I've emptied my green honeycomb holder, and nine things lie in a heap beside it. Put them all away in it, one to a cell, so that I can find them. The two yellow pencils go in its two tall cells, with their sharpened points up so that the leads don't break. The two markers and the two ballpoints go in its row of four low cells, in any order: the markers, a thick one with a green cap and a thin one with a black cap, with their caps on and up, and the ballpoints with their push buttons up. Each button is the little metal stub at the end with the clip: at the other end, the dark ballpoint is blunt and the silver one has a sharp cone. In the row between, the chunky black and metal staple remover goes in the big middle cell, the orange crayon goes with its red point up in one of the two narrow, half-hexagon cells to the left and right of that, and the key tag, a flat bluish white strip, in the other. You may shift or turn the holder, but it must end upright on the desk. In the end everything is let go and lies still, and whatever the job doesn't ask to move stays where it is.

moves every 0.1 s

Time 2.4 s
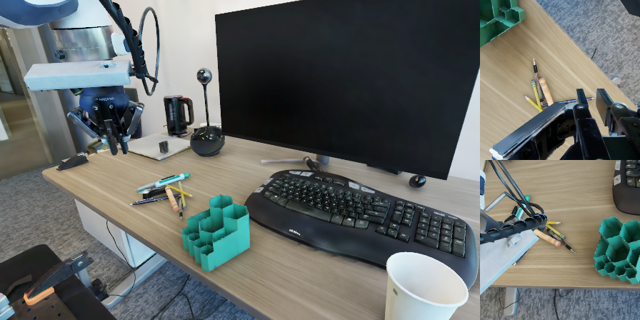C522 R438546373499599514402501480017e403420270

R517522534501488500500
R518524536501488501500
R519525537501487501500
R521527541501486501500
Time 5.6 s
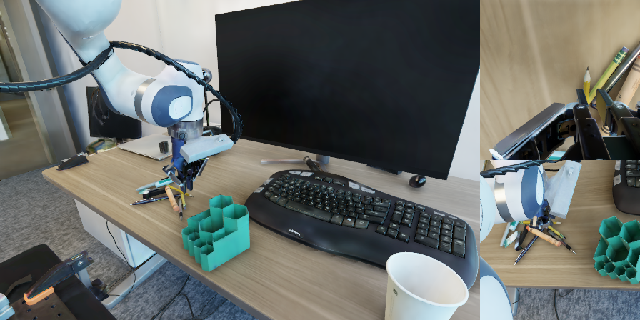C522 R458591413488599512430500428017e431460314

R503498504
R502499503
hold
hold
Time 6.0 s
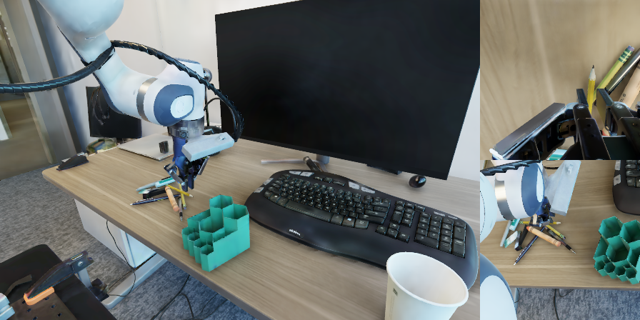C522 R459590414488599512432500427017e432460314

hold
hold
hold
hold
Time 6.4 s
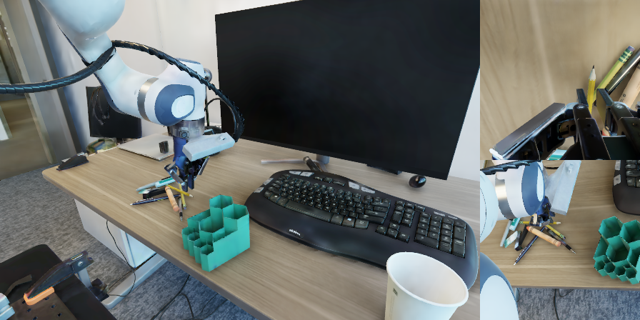C522 R459590414487599512432500427017e432461314

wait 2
R501501498
R502503497
R502504497
R502505496500501500500
R501504497
R501503498
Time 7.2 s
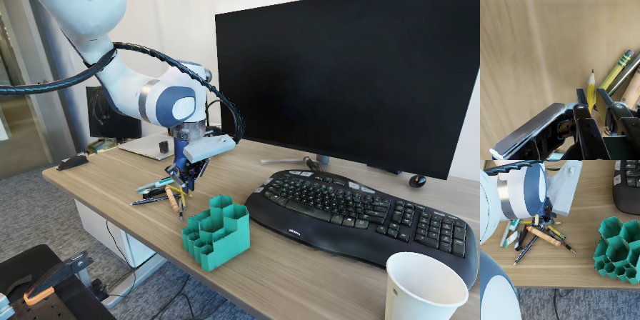C522 R459591413487599511432499427017e432461314

R501504499
R501505500
R501506500
R501507501
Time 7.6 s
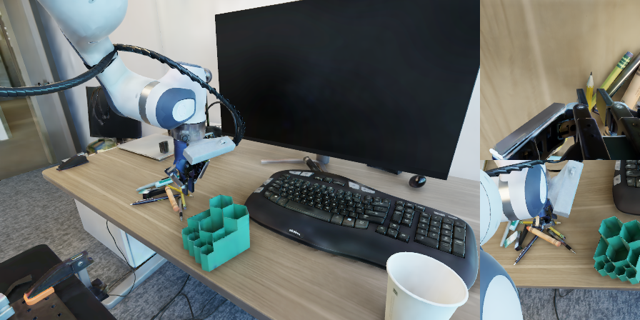C522 R459593413487599511432498427017e433462315

R502506502
R502505503
R503505503
R503505504
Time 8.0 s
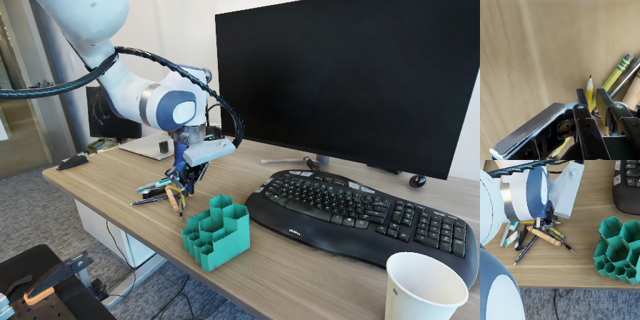C522 R459594413486599510432498427017e433462315

R503505504
R503505504
R503504504
R503503504
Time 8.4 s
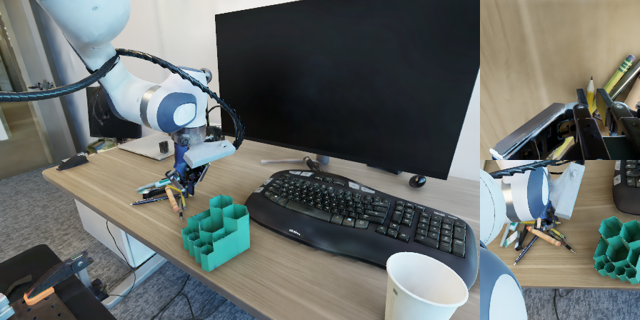C522 R459595413486599510431498427017e433463315

R502502503
R501502502
R501502502
R501502502
R501501502
R501501502
hold
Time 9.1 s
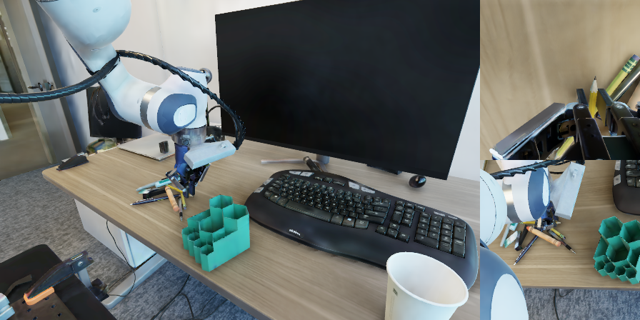C522 R459595414487598511431499427017e433464315

hold
hold
R499500498
R499500498
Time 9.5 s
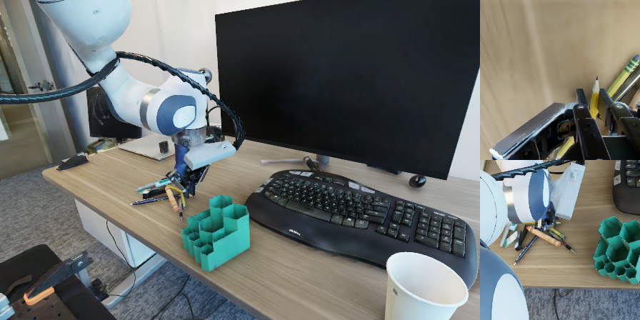C522 R459596414487598512431500427017e433464316

R499499498
R500499498
R500498498
R501498499
R501498499
R501498499
R501498499
R501498499
R501498499
R500498499
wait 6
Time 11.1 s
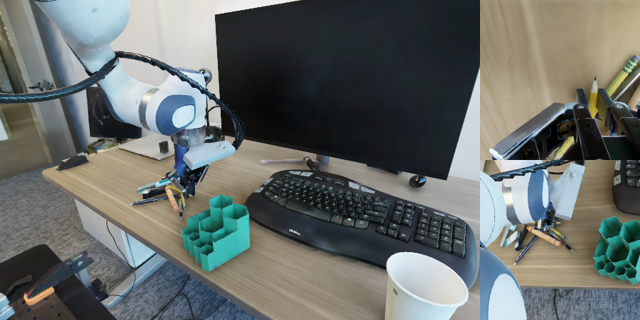C522 R459595413487599512431500427017e433463315

hold
hold
R500500500500501500483
R500500500500501500483
R500500500500501500486
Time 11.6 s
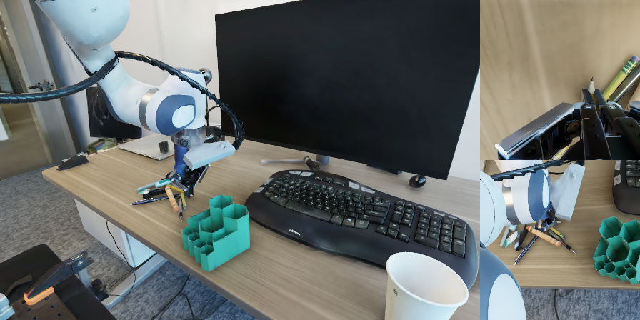C522 R459595413487599512431500427006e433463315

R500500500500501500495
R500500500500500500495
R500500501500500500495
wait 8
R500494500
R500488500
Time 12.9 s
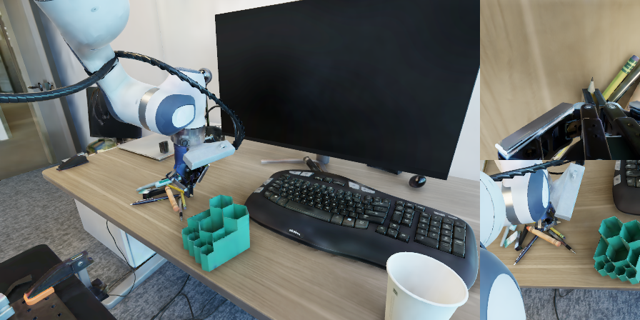C522 R459595413488599512431500428006e433463315

R502477498499500499495
R503468494498499498495
R507459484494497494495
R512452476491496489495
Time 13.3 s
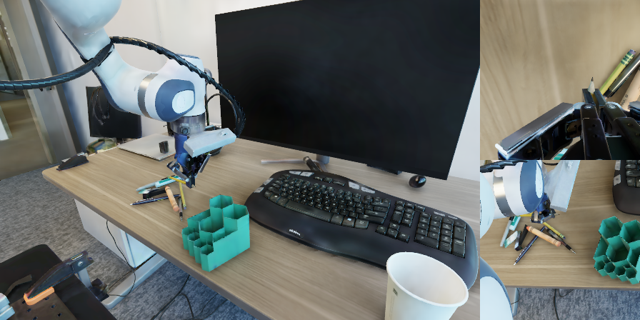C522 R462586414492599511432502427006e430458313

R516447467487494485495
R518445462486494482495
R520445459485493481495
R521446457485493480495
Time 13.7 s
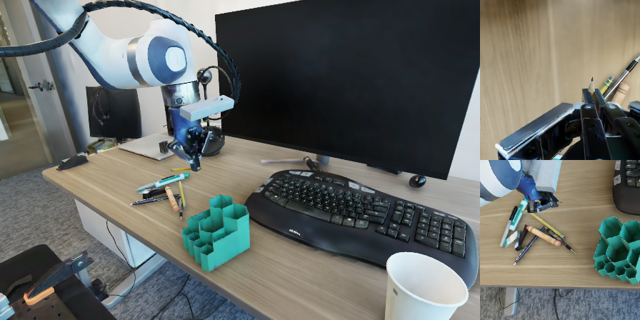C522 R469570406510599499438505422006e423448309

R523449456484493480495
R524451455484493480495
R527457452485493480495
R529461450485493480495
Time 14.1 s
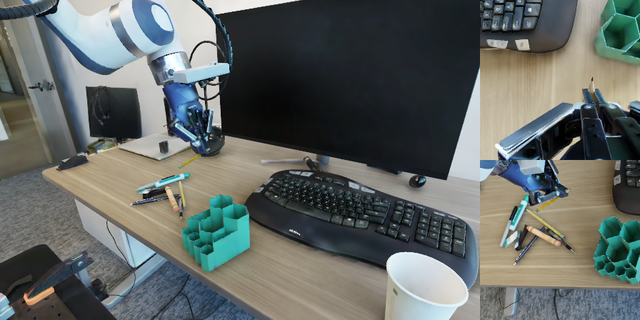C522 R478554394533593486445507417006e416440304

R528468451486493481495
R525474454487493483495
R520479460489494486495
R519482461489494487495
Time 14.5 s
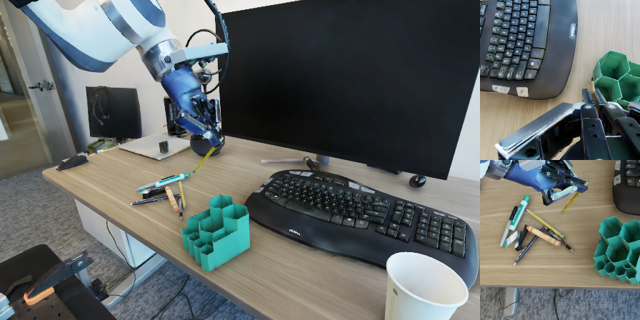C522 R488546382551583478451507413006e413435299

R521482461489495486495
R519484464489495487495
R520488463489495486495
R520493464489494487495
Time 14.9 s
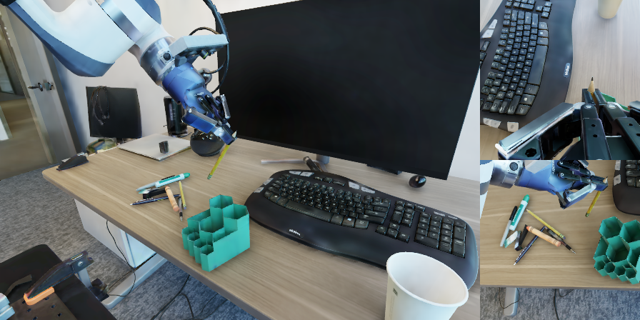C522 R496541372563572473456505410006e412432296

R518496466490495488495
R511499476493496492495
R508502481494497493495
R506504484494497493495
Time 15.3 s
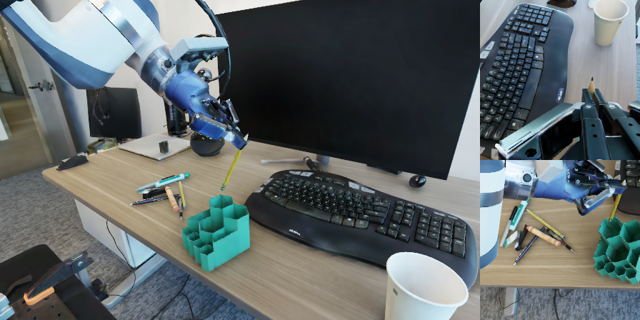C522 R501541365571564471460503408006e412432295

R506506485494497493495
R505507487495497494495
R504506489495498495495
R503505493496498497495
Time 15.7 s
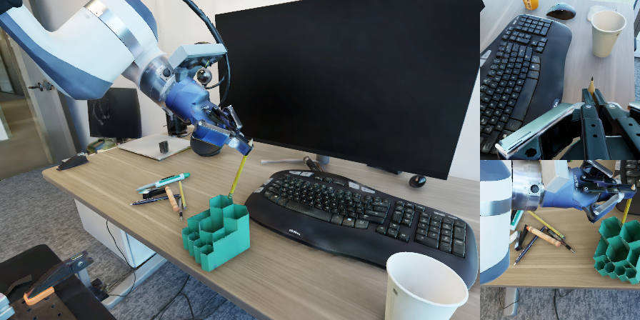C522 R503542361575559470462502408006e411432295

R502507496497498497495
R502508498497498497495
R501511498497498497495
R501513499496498497495
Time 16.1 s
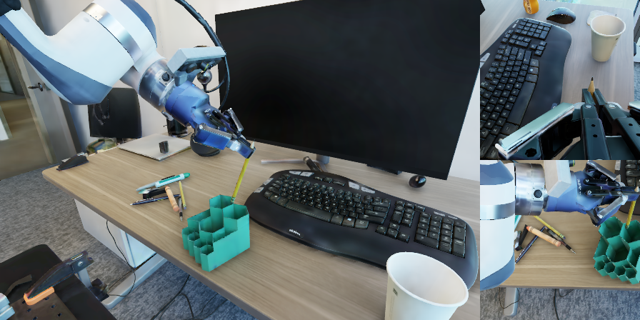C522 R504543359577557470463501407006e411432295

R501512500497499498495
R501510502497499498495
R501507502
R501505503
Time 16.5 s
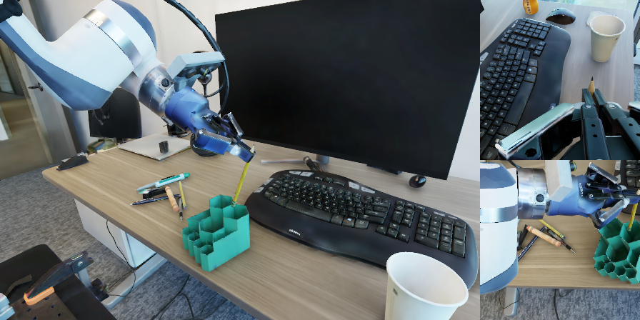C522 R504544359578556470463501407006e411432296

R501505503
R501505503
R501504503
R501503503
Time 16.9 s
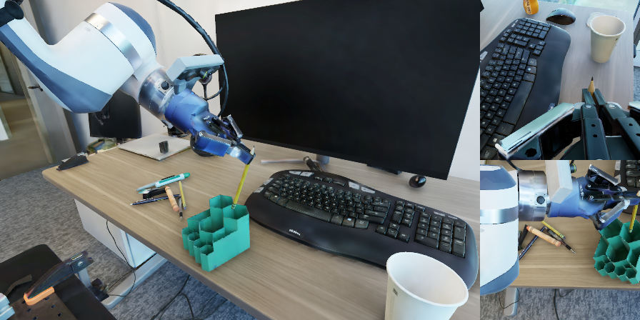C522 R504545359578555470464500407006e411433297

R501501503
R502500503
R501499503
R501499502
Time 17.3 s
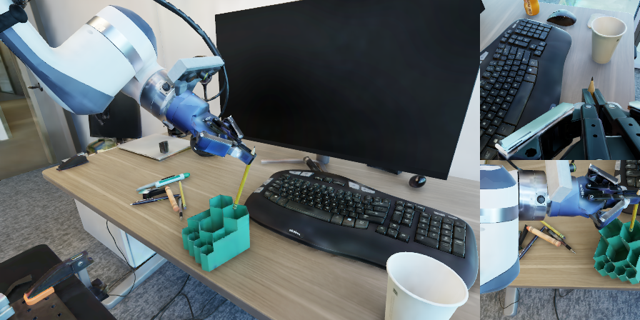C522 R504546359579554469464500407006e412433297

hold
hold
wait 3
R501505498
R502509498
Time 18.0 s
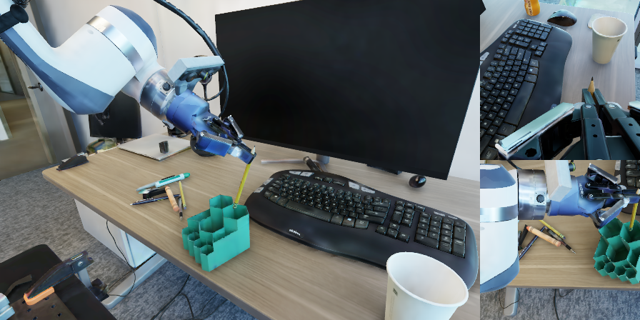C522 R504545360579554470464500407006e412433298

R502516500
R502523503500499501495
R501528506
R500532508
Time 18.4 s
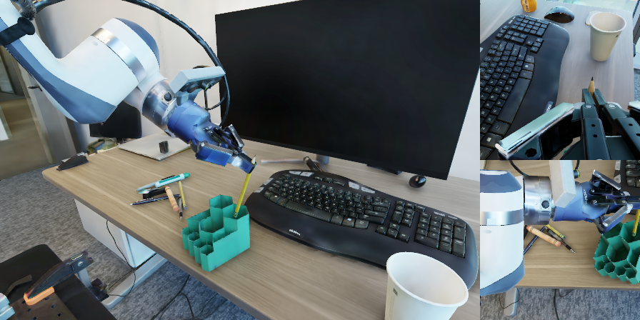C522 R504551359578553468463498407006e413436301

R499535509
R499535509
R500526508
R500523507
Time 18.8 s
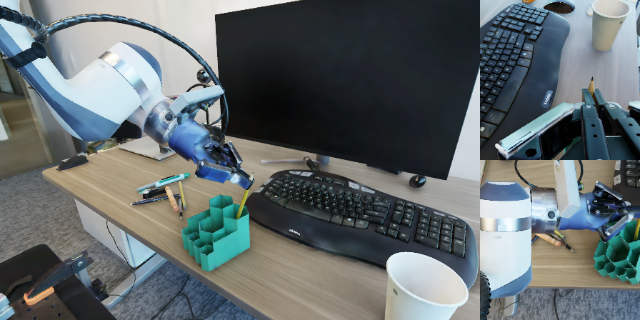C522 R503559359578553468463497407006e413440305

R500521507
R500520507
R500517506
R500515506
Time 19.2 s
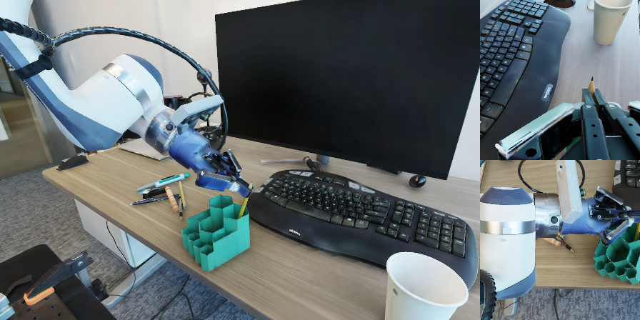C522 R503564360579553468463497407006e414443308

R500514506
R500513506
R500512505
R499510503
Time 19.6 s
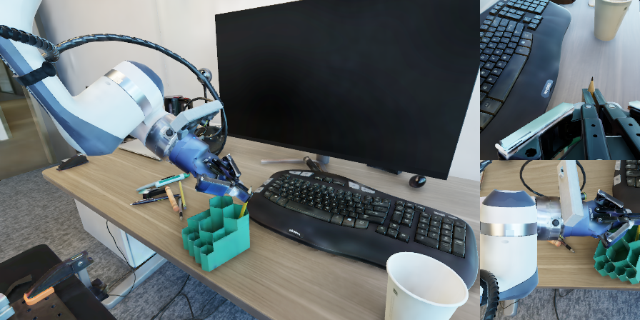C522 R502567360579553468463498407006e414444309

R497507501
R497505502502499502514
R498504502502499502508
R498504501502499502507
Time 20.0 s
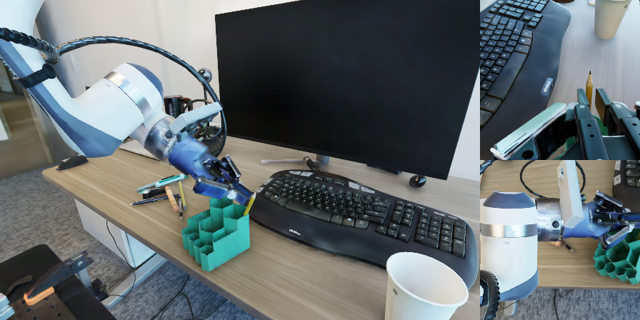C522 R502567360579553468464498407015e414444310

R499503501
R499503501
R499503501
R499503501
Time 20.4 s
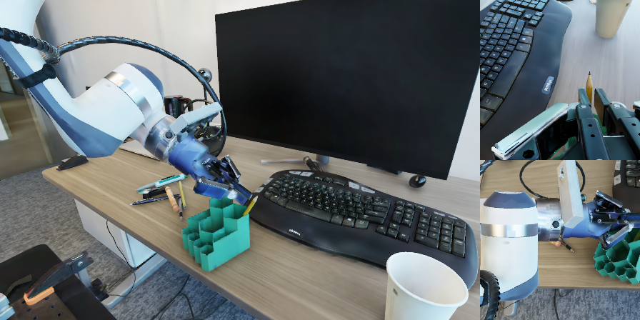C522 R502568361578553468464498407013e414444310

R499502500
hold
R499500498
R499500498
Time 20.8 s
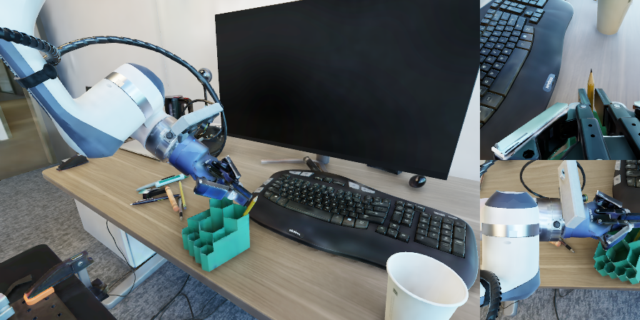C522 R502569361578555469464499407013e415444310

R499499498
R500498498
R500498499
R500498499
R500498500
R500498500
R500498500
R500498500
R495494501
R491491503
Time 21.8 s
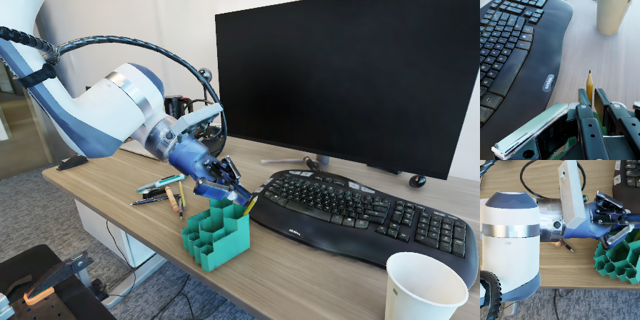C522 R502568361578555470464499407013e414444309

R483484507
R476479510
R470474516499497503500
R466471520498496505500
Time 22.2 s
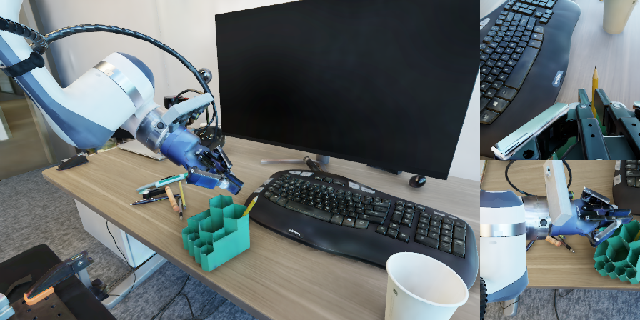C522 R497563366579556474468501405013e412441307

R467474525496493509500
R469477530495491512500
R475483527495492512500
R476493532496491514500
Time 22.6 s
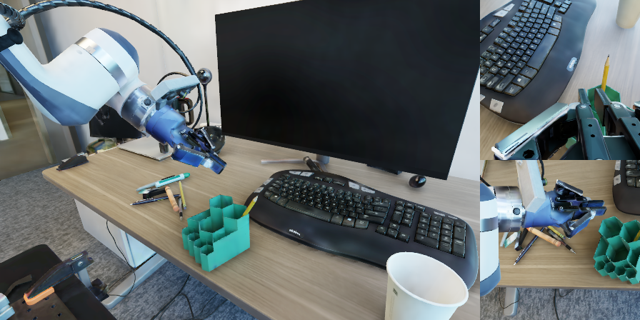C522 R489556374577561480476498403013e410437303

R478501538497489515500
R480507540497489515500
R480510542497488515500
R480513545497488515500
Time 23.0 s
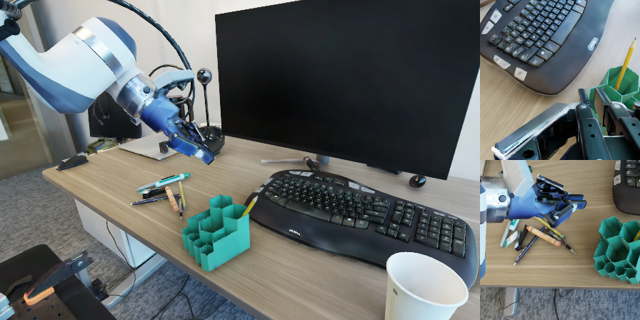C522 R482555385570571489490495401013e410436302

R480515546497488515500
R480518548497488515500
R480521550497487515500
R481523550497488515500
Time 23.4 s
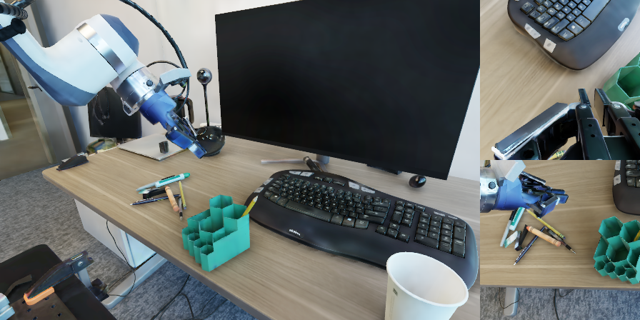C522 R475557397561579497504494400013e412438303

R481524551497487516517
R481524553497487516517
R481523552497487515514
R480525553497487516505
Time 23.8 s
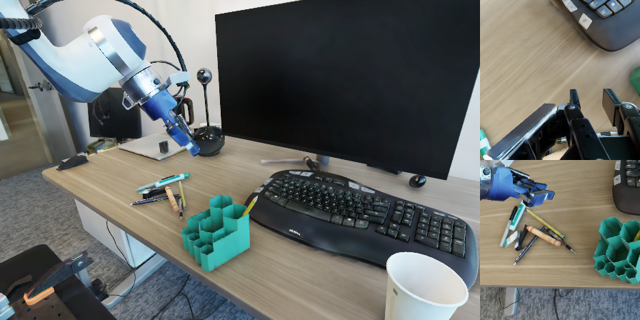C522 R469560409551586503517494402031e415442307

R479526553497487516500
R480527552498487516500
R480531552498487516500
R480534552498486517500
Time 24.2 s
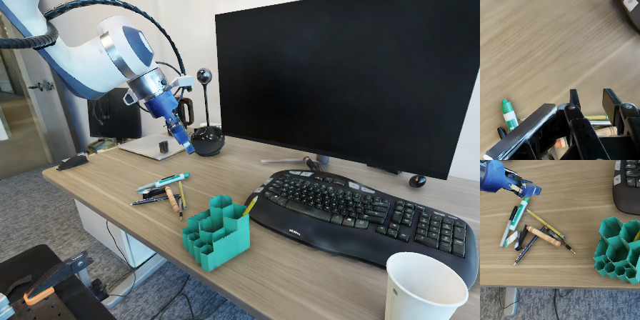C522 R463563421539592508531495405031e419449312

R480535550498487517500
R480538550498487517500
R480539549498487517500
R481539546497487517500
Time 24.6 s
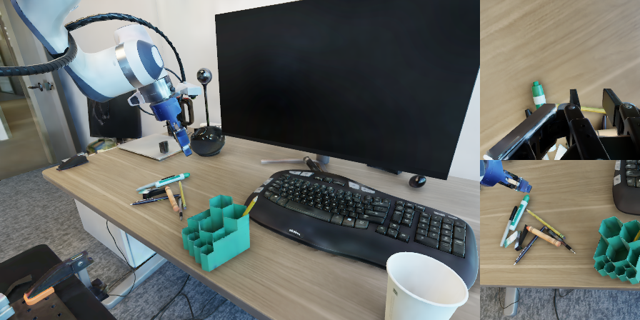C522 R457570433526596513544500410031e424459317

R481541544497487517500
R482541541497488517500
R483540536497489516500
R487540528497491514500
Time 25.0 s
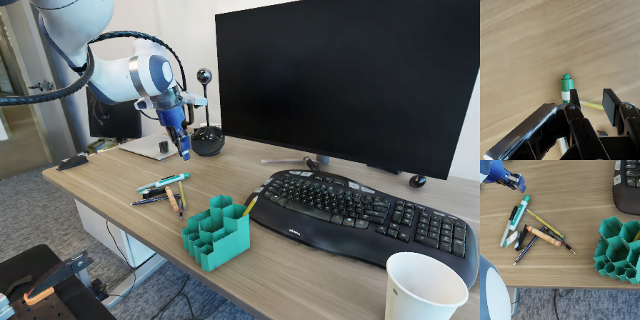C522 R452578443514598514554504416031e427472323

R490538521497493512500
R492535515498495511500
R493531511498496510500
R493526507498497509500
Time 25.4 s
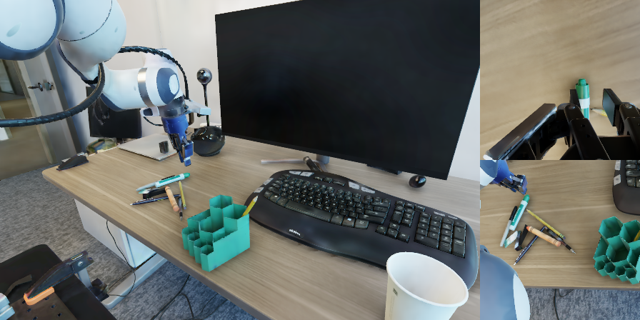C522 R451584448508599514558507419031e427482326

R493523505497497509500
R493521503497497508500
R493521502497497508500
R493522501498498508500
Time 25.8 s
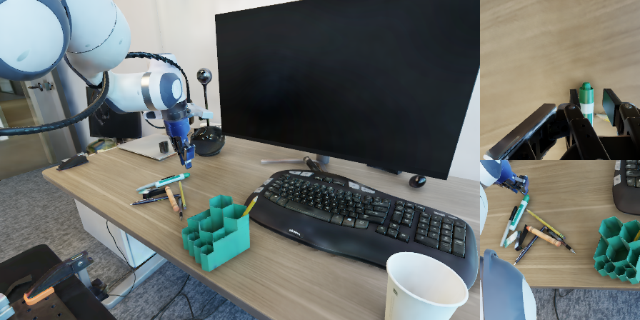C522 R451587449506599514560508420031e427486327

R493522500498498508500
R493519499498499507500
R493516499498499507500
R493513499498499506500
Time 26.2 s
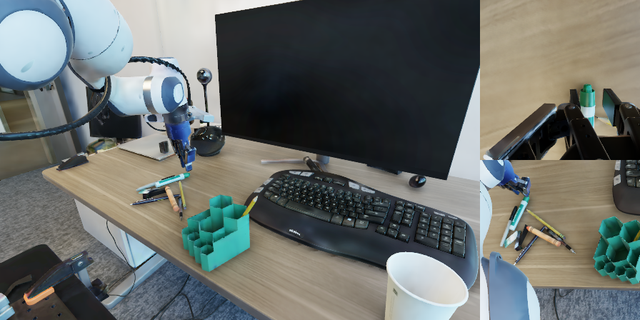C522 R451589449505599514560508421031e427489327

R493512499498499506500
R493512499498499506500
R493512498498499506500
R495510499498499505500
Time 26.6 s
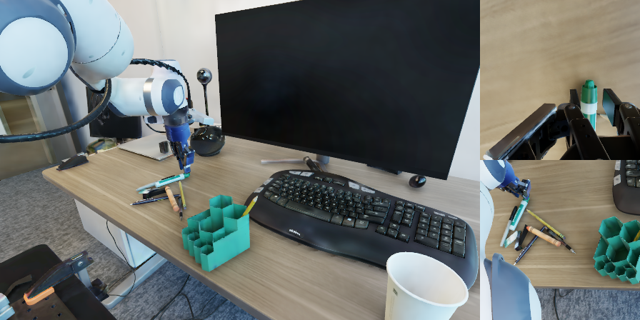C522 R450592448501599512561509421031e427490327

R499505501499500503500
R502500503
R502496504
R501496502
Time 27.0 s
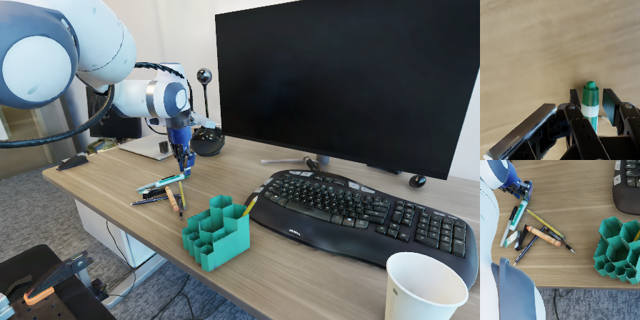C522 R450593448499599512560510421031e427493328

R500497501
hold
hold
hold
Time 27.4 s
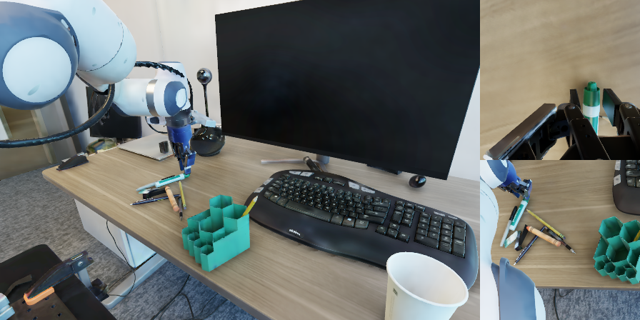C522 R450592449499599512560510421031e427493328

hold
hold
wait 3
R501500496
R500500494
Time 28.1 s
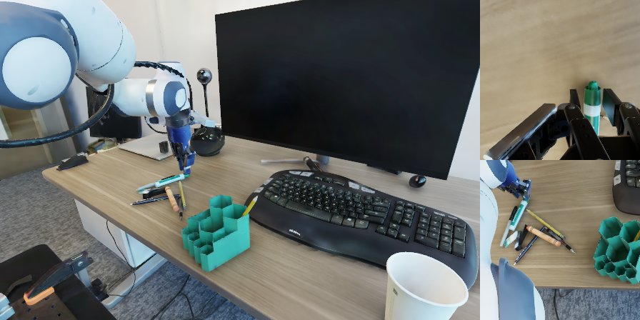C522 R450592449499599512560510421031e427493328

R500500494
R500499495
R501500497
R502502498
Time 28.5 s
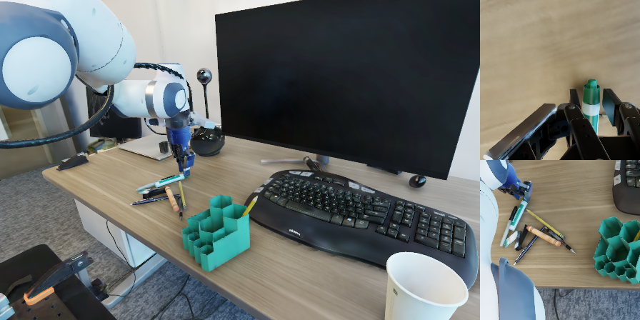C522 R449593448499599511561510421031e427493328

R502503498
R501505499
R501506500
R501506501
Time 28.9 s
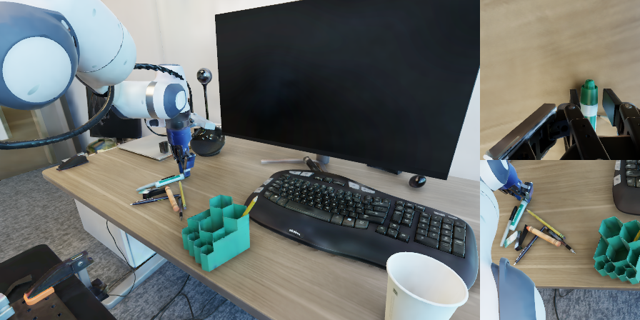C522 R449594447499599511561509421031e427493328

R501506501
R501506502
R501505503
R501505504
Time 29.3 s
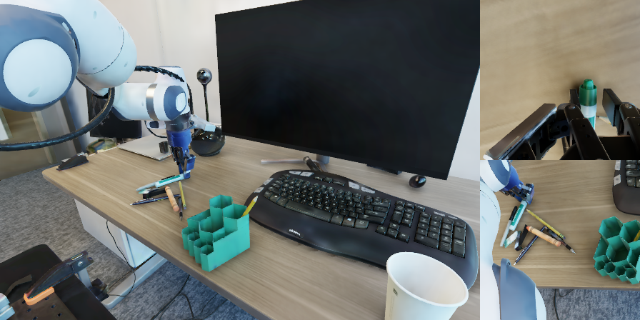C522 R449596447499599510561509421031e427494328

R501505504
R501505505
R501504505
R501503505
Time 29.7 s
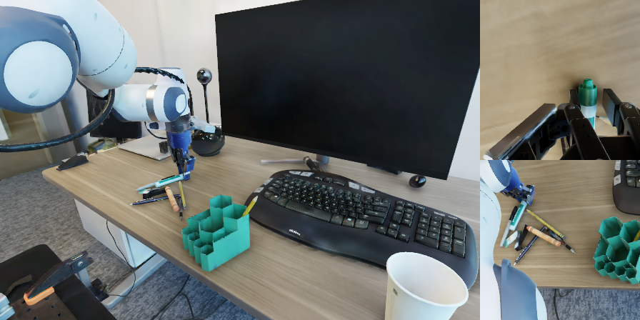C522 R449596446499600510561509421031e427494328

R502502505
R502502505
R502502506
R501502505
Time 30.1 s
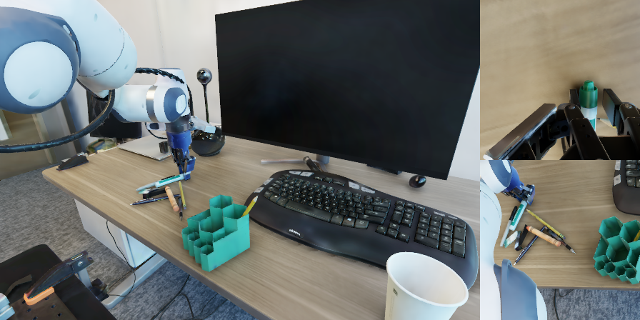C522 R449597447499599511560509421031e427494328

R501502504
R501501502
hold
hold
